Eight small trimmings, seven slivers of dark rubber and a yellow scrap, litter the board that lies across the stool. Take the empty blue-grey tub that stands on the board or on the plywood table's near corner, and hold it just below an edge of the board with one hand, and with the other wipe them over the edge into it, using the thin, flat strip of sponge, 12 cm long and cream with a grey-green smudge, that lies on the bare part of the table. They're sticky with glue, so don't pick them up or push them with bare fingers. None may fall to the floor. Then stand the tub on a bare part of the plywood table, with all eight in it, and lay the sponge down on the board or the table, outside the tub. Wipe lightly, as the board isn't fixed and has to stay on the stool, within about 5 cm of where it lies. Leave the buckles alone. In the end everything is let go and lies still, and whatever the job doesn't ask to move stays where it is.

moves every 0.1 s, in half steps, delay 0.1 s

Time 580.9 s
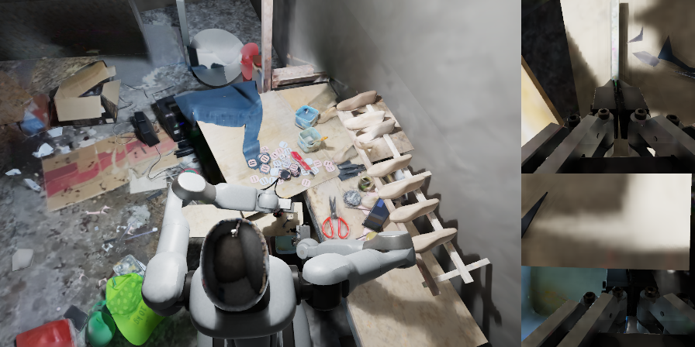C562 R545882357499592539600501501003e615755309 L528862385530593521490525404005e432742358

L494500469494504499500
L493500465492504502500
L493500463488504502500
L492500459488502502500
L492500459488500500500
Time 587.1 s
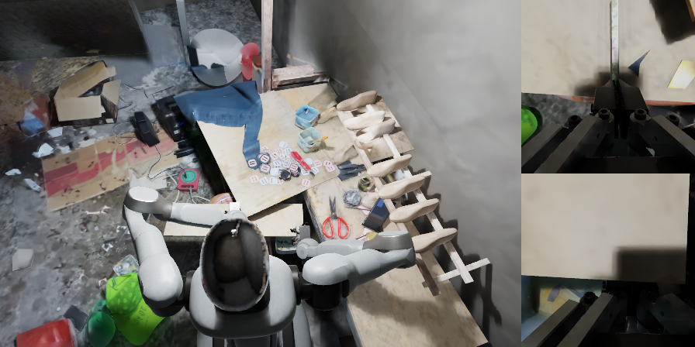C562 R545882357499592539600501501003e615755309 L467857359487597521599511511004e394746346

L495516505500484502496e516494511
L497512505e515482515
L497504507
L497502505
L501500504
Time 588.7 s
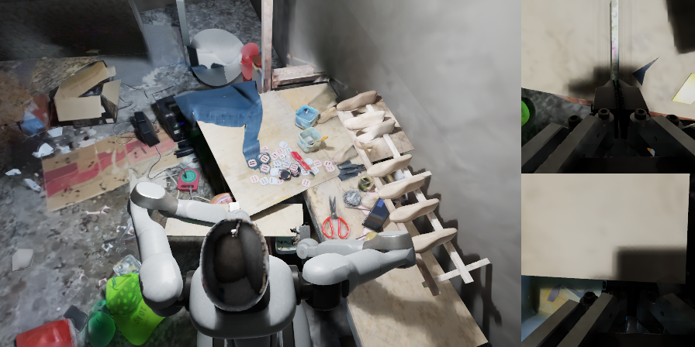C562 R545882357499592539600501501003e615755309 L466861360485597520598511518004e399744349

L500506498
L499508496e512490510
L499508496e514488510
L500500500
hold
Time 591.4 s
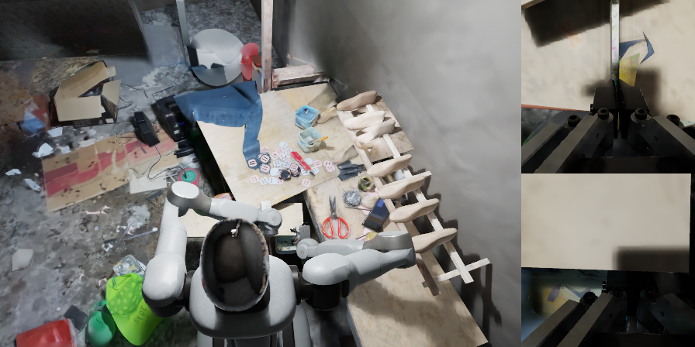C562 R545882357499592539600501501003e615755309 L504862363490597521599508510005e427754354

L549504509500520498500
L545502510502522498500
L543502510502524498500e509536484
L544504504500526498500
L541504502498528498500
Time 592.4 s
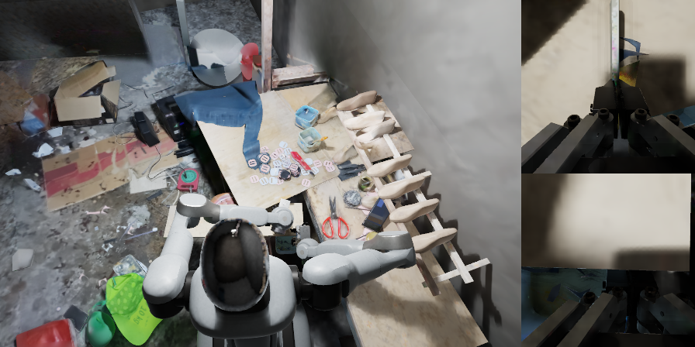C562 R545882357499592539600501501003e615755309 L521862366501597523596506471005e433768347

L518504499500510498500
L518504499500510498500
L514504497498510498500
L512502498500510498500
L507502497e502514489
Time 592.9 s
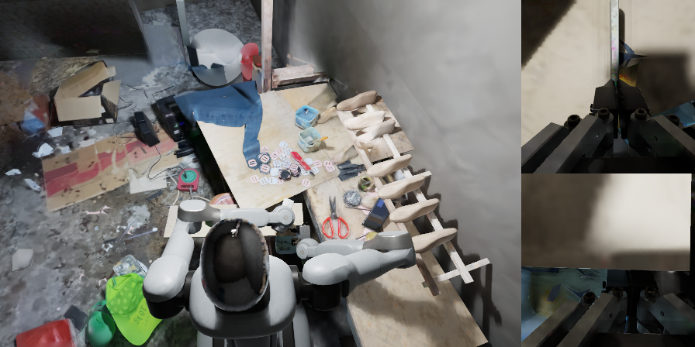C562 R545882357499592539600501501003e615755309 L525862367505597522592504462005e434773344

L501502496e502514489
L501502496
hold
L500500500
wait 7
L496496503
L494490503
L493486507502512500500e491462526
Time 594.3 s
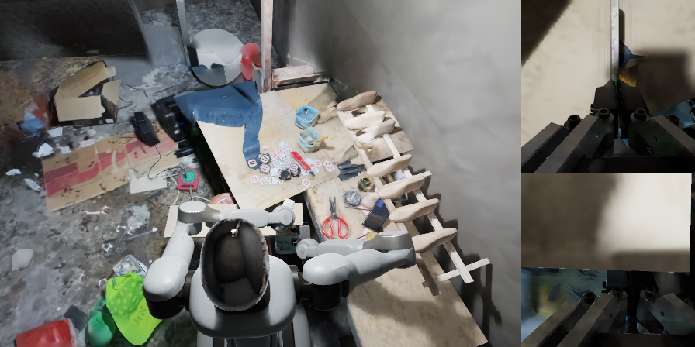C562 R545882357499592539600501501003e615755309 L525862366505597522592504461004e433772344

L494482513504522499500e487446537
L492486522507536503500
L498494519505546503500
L500496520506550501500
L496498523506552501500e493428536
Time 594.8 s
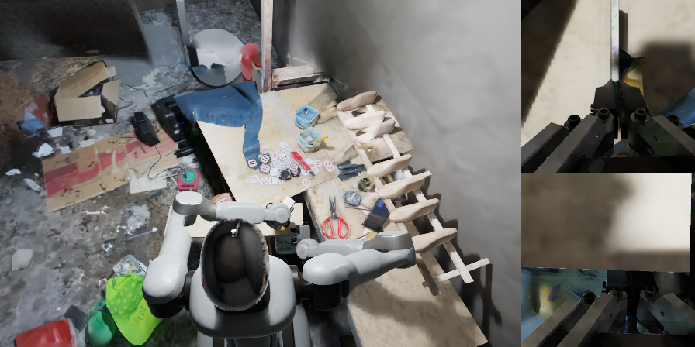C562 R545882357499592539600501501003e615755309 L525860371513597522574506433004e430761351

L496500519507552503500e504410542
L495496527509552504500
L498498523507552503500
L497500525507552503500e519424523
L495502525507550503500e513442516
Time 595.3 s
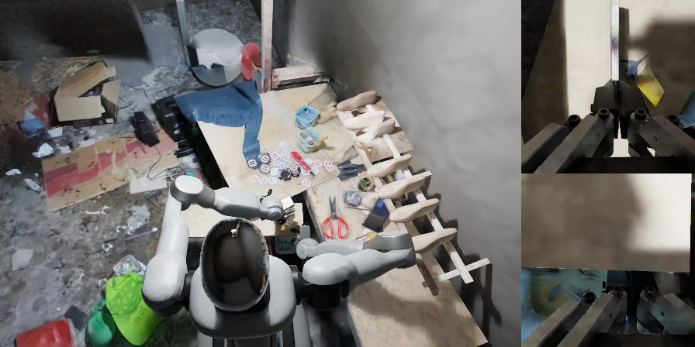C562 R545882357499592539600501501003e615755309 L525860375522596518534509407004e431745357

L497502525507546503500
L495506517504534501500
L498510513504524499500
L500510508502512502500
L501508504
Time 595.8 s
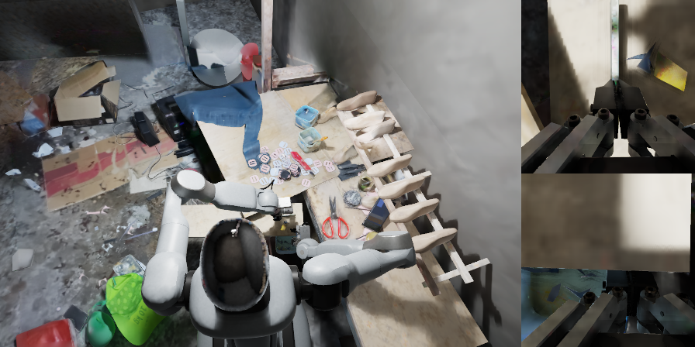C562 R545882357499592539600501501003e615755309 L524862378525596514507513401004e432739359

L502502502
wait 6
L500500502
L500502500
L500504500
L502506500
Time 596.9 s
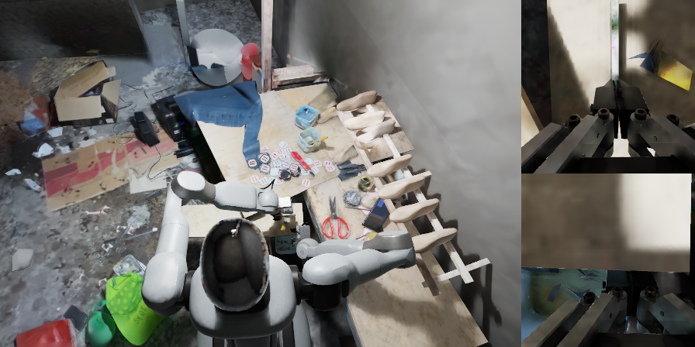C562 R545882357499592539600501501003e615755309 L524862379525596514507513401004e432740359

L502508498
L501508496
L502506498
L502506498
L500500500
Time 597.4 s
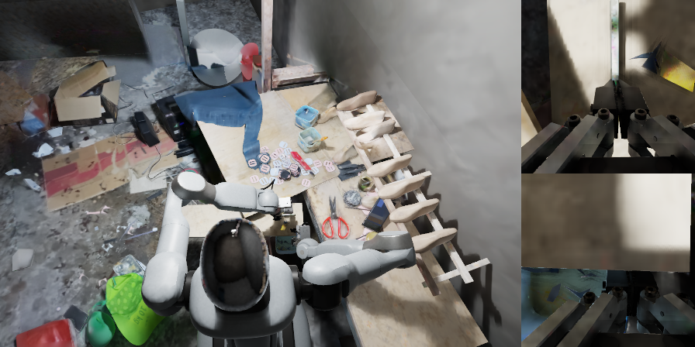C562 R545882357499592539600501501003e615755309 L525863379525596514507513401004e432741359

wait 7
L500502498
hold
hold
L501502494
L502504487
L501504475498498500500
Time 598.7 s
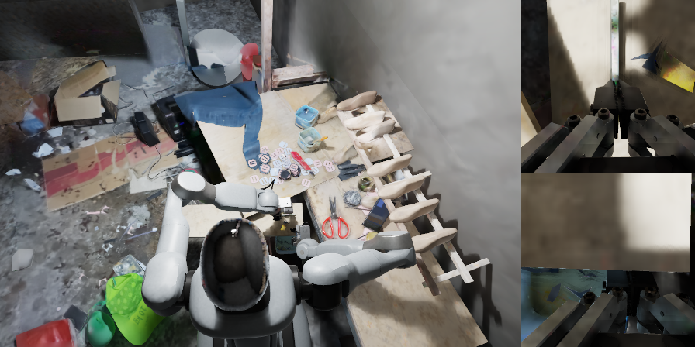C562 R545882357499592539600501501003e615755309 L525863379525596515507513401004e432741358

L503502463496496499500
L504502456496496499500
L503502455494496499500e507488503
L503502453494498499500e511482504
L503502453494502499500
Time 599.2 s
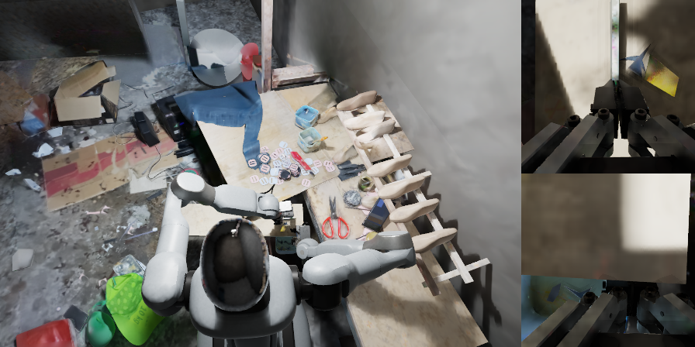C562 R545882357499592539600501501003e615755309 L525863372525596514512512401005e431742358

L505502450494504499500
L505502450492504500500
L501502453494506501500
L500502457496506501500
L499502465498506500500
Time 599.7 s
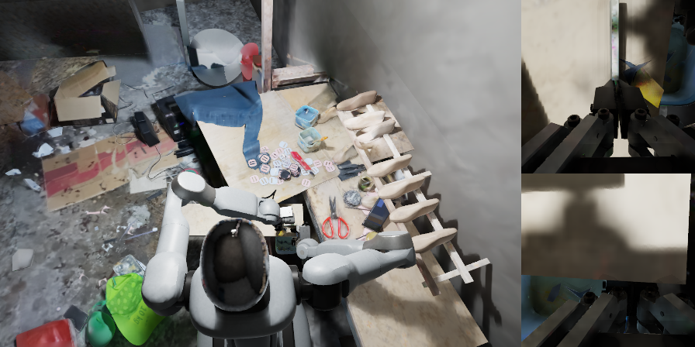C562 R545882357499592539600501501003e615755309 L526862364526596511508509401005e432741359

L499502474498506500500
L498502478498506500500
L499502476498506498500
L500502478
L498502478498504500500
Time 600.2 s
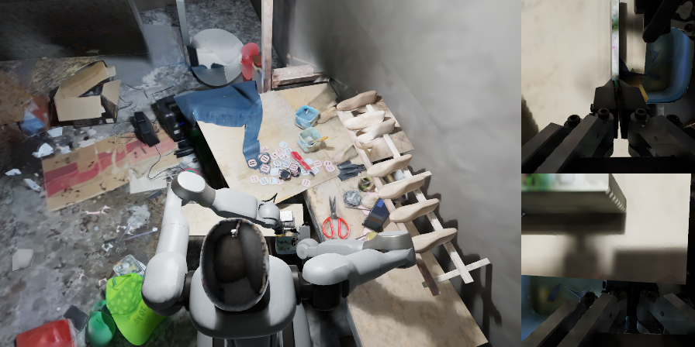C562 R545882357499592539600501501003e615755309 L526862360527596509504509400005e432740359

L498502478498506500500
L497504484
L498504488
L498502490
L498502490
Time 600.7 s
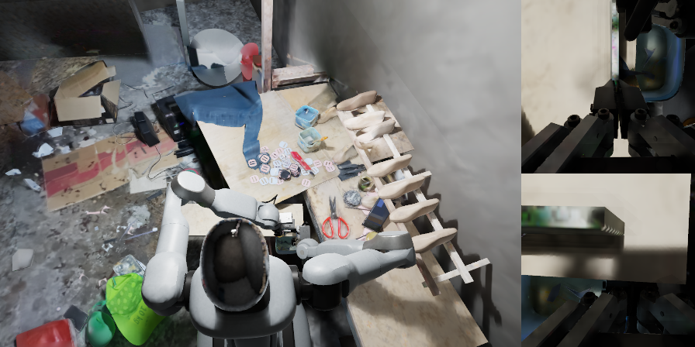C562 R545882357499592539600501501003e615755309 L526862358527596509502509400005e432740359

L500500500500500500500
L500500500
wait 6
R490498500 L500500500500500500490
R482498499
R482500499 L500500492
R489500498 L501500484
L501498473
L500498467e504496501
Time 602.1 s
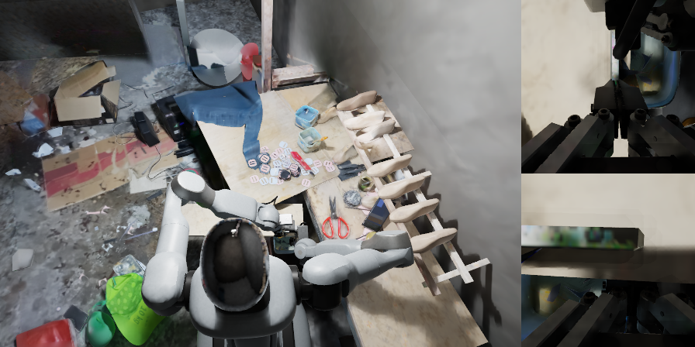C562 R543882357499592539600501501003e614756310 L526862356527596509502509400004e432740359

L501500475e504494501
L501500485
L492498491
L483496497
L455496497e473470505
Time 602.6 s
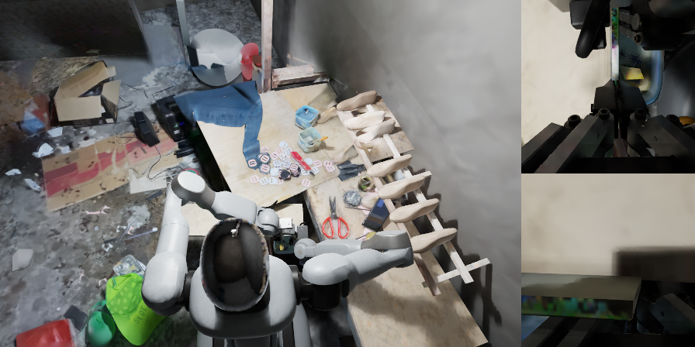C562 R542882357499592539600501501003e614756310 L524861353527596509502509400004e429739359

L432494497e456460504
L406494500496492501496
L401492503494482499496
L400492509489468498496
L405490512487458496496
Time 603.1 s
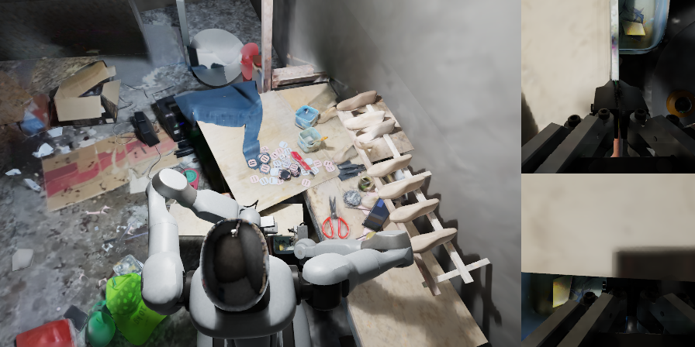C562 R542882357499592539600501501003e614756310 L502861352526596507515503401004e412733356

L406488520485452497496e414470474
L408488518485450497496e423462472
L405488526487450494496
L407492524484450493496
L415494526488450490496
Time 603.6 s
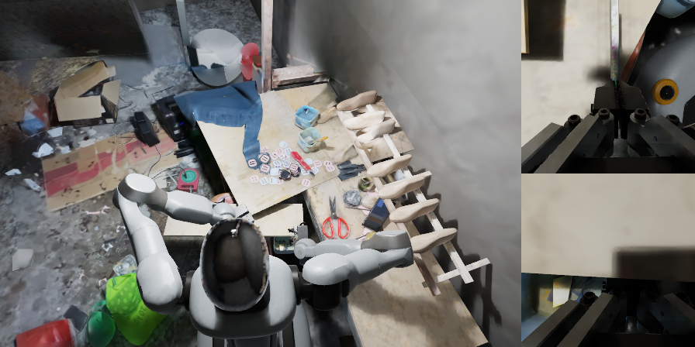C562 R543882357499592539600501501003e614756310 L477859356527596504557487419004e389728346

L422494531491452485496e422486442
L424496529491452483496e425490437
L421498534491450483496
L422500537491448483496
L421500536491448483496
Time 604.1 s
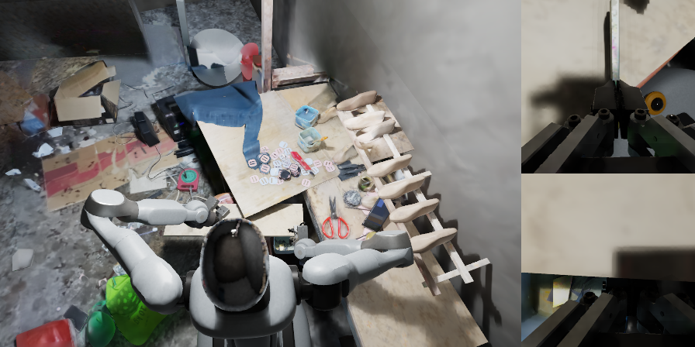C562 R543882357499592539600501501003e614756310 L458858361538592508583470453004e370727330

L422498537493450483496
L422500537493450483496e450514420
L424500537493452483496e457516427
L427500532493454485496
L444500529496468491496
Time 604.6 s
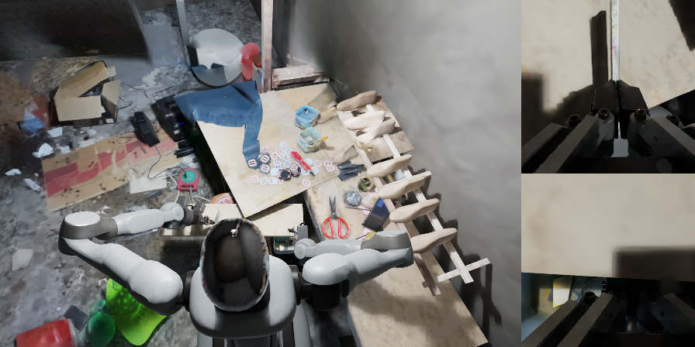C562 R543882357499592539600501501003e614756310 L440858368546587519589454495004e358729314

L461500522497480494496
L481498516500490498496
L490498510
L497498507
L497498507
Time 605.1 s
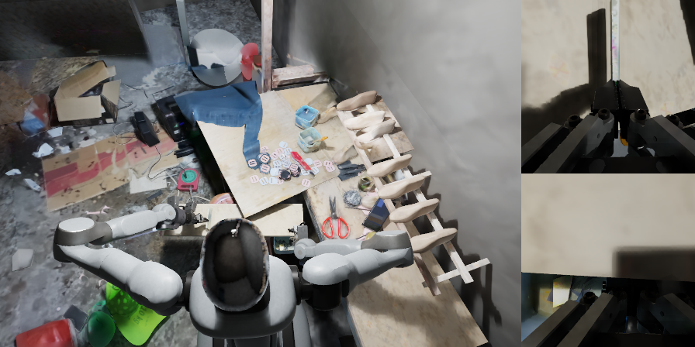C562 R543882357499592539600501501003e614756310 L436858370547586521587452503004e356729309

L497498507
L497496507
L497498505
L499498504
L498498502
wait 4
R501500485
R501498471
R498496439502502500498
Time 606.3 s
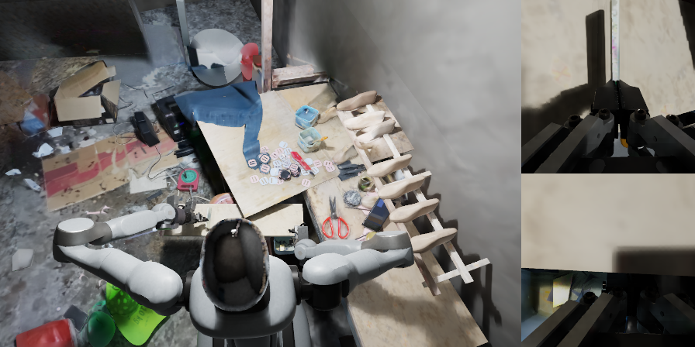C562 R544882354500592539600500501003e615755309 L436858370546586522588452503004e356729309

R494492418
R494468418498502500498
R495440440
R490402478e532456463
R488382492e535444461
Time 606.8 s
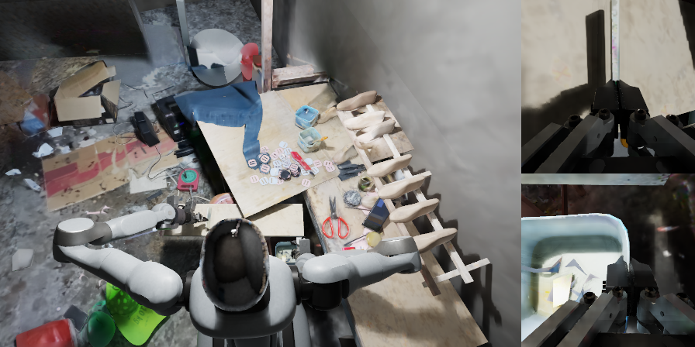C562 R545872339502592539600498499003e619750303 L436858370546586522588452503004e356729309

R482370514
R477372517501496504498
R462382538503488504498
R451392554503480504498
R437408573503474506498
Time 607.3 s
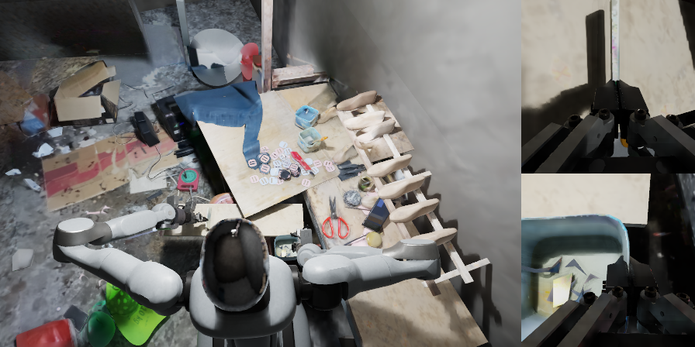C562 R540844344499592538600499506003e624740300 L436858370546586522588452503004e356729309

R431418587505472505498
R426440600507476503498e478534543
R425458606507480503498e468550557
R430480613506484501498
R433494617508486498498
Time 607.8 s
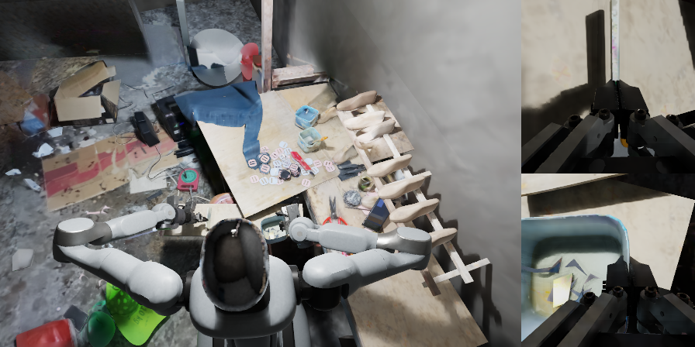C562 R522832366489592539596500527003e618744311 L436858370546586522588452503004e356729309

R433500619508486498498 L500502500
R435500616506488499498 L500504500
R435500616506488501498 L500512498500498498496
R434500614506488501498 L500520498
R448504600504490499498e445490572 L498520498500496500496
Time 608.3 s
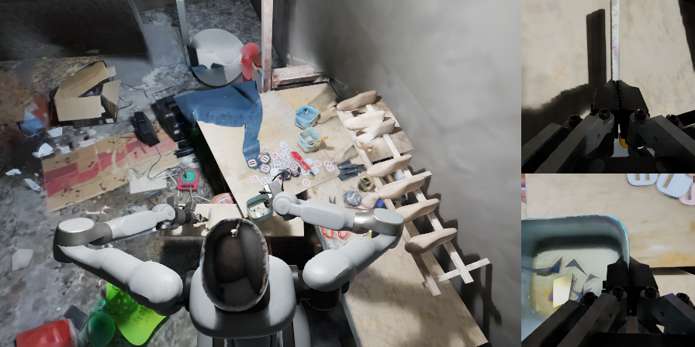C562 R505833393484590541592498539003e605752328 L436860370547585522587451504004e356730309

R455508584504492499498e452478566 L498514500
R479518551504496497498 L498508498
R491526526 L498504500
R498522509e491480518
R496516503e496470521
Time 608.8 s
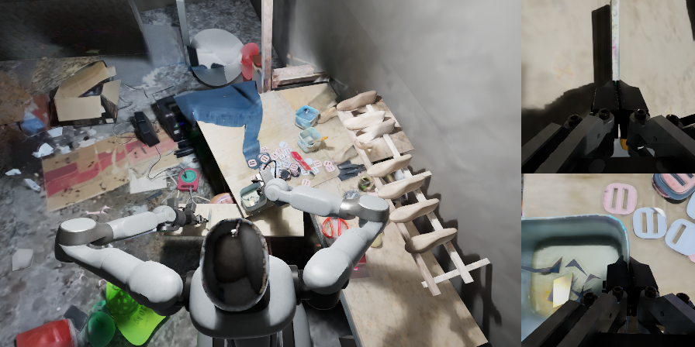C562 R499836404483589542591497542003e597751338 L436861370547585523587451505004e357731310

R498504502
hold
hold
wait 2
R500502502500498500530 L500500500500500500520
R500502502500498500530 L500500500500500500520
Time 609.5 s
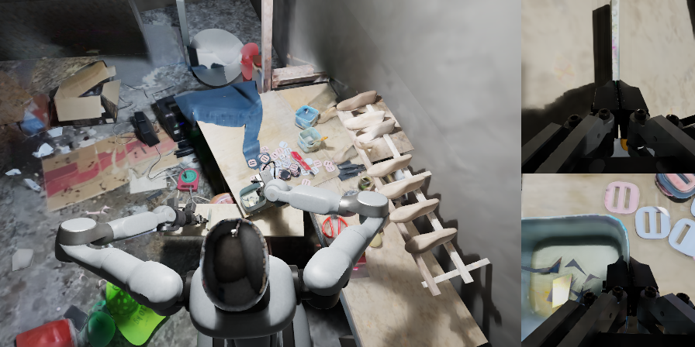C562 R499838405483589542591497542008e597748340 L436861370547585523587451505007e357731310

R500498500500500500524 L500500500500500500517
R498496502500500500507 L500500500500500500505
hold
hold
hold
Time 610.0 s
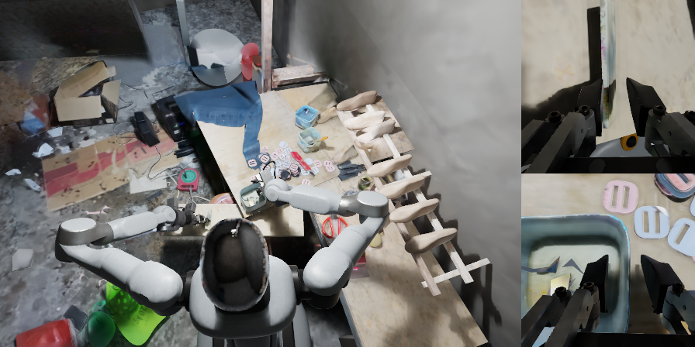C562 R499838405483589542591497542031e597747340 L436861370547585523587451505023e357731309

R501492494 L495492497
R502482491 L491484496
R509462482 L480466490
R514446475e524450499 L475450486
R527438468e537438489 L458434482
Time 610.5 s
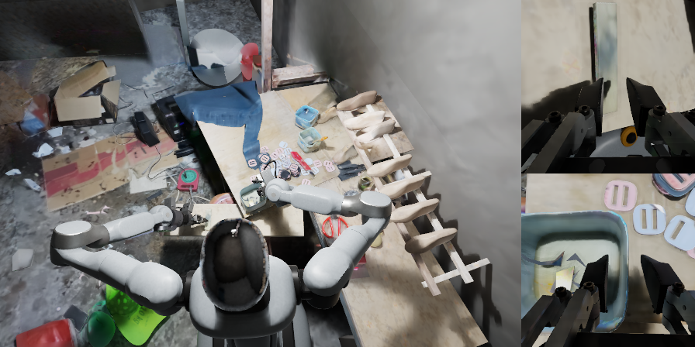C562 R500831401483589541591498542031e601743338 L431856368546586523587451506023e354727302

R542438465 L448422475
R568444460 L434414474
R582446460 L434412472
R589450463 L448432484
R585454465e563444413 L470452492
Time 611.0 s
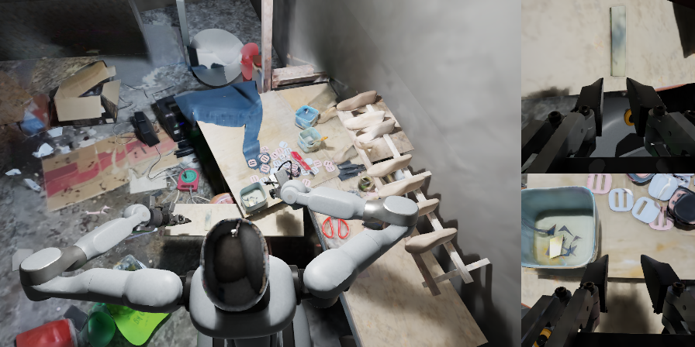C562 R516819394483589542591497542031e613732328 L416839362546586523587451506023e349721282

R562466474e542452435 L489474496
R541480482 L498488500
R516492489 L504496499
R507498497 L502496500
L502496500
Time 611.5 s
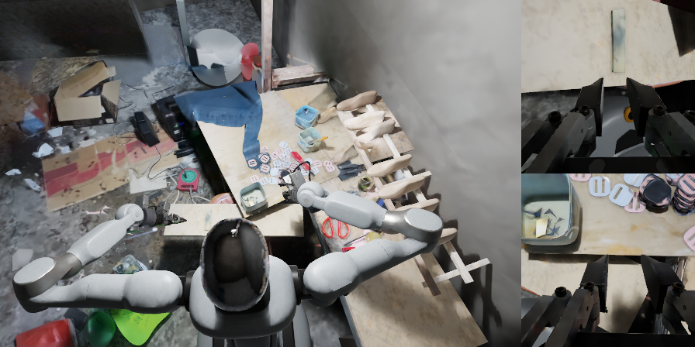C562 R527812389483589542591497542031e621724315 L413834361547585523587451505023e348721275

hold
hold
hold
hold
hold
